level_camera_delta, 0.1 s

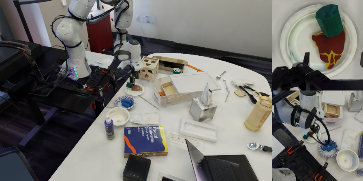R -7 907 1150, 1 100 7, 39 -7 92, 77. Camera 984, 0 65 76, 100 0 0

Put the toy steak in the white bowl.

R501507497500500499501
